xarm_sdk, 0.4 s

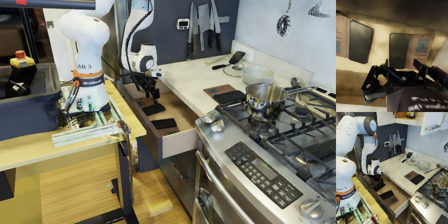R 343 158 -117, 3 0 -100, -17 99 0, 88. Camera -135 -1142 638, 35 78 -52, 91 -41 0
arm.set_servo_cartesian([343.1, 157.8, -117.3, -180.0, 1.5, -170.4])
arm.set_gripper_position(850)

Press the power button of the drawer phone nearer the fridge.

arm.set_servo_cartesian([348.2, 154.6, -150.6, -178.7, 1.9, -172.4])
